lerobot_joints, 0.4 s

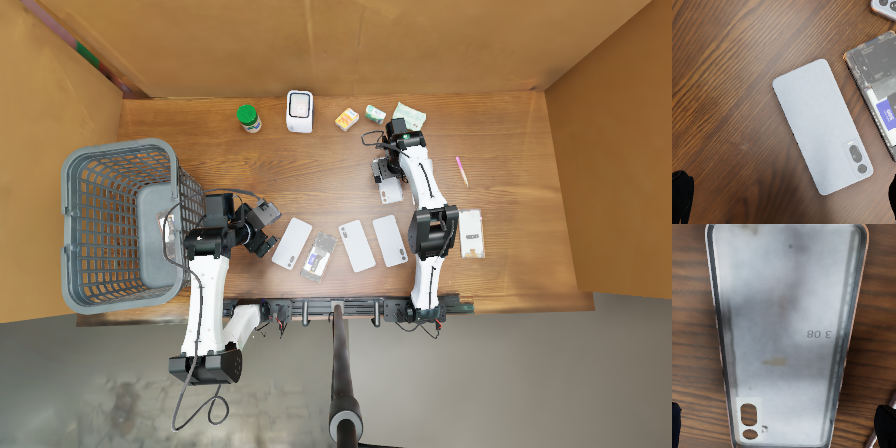R joints 9 136 116 -73 -1 -4, 451 -180 58, -2 0 -100, 21 -98 -1, 94. L joints 4 73 64 -67 20 49, 254 207 193, 25 -33 -91, -77 -64 2, 95. Camera 141 1 1019, 15 0 -99, 0 -100 0
{"right_j1.pos": 8.7, "right_j2.pos": 135.9, "right_j3.pos": 116.2, "right_j4.pos": -73.4, "right_j5.pos": -0.7, "right_j6.pos": -4.2, "right_grip.pos": 99, "left_j1.pos": 4.3, "left_j2.pos": 72.6, "left_j3.pos": 63.6, "left_j4.pos": -66.7, "left_j5.pos": 20.0, "left_j6.pos": 49.0, "left_grip.pos": 100}

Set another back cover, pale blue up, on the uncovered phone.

{"right_j1.pos": 8.6, "right_j2.pos": 139.1, "right_j3.pos": 117.0, "right_j4.pos": -71.0, "right_j5.pos": -0.7, "right_j6.pos": -3.4, "right_grip.pos": 100, "left_j1.pos": 4.3, "left_j2.pos": 72.6, "left_j3.pos": 63.6, "left_j4.pos": -66.7, "left_j5.pos": 20.0, "left_j6.pos": 49.0, "left_grip.pos": 100}
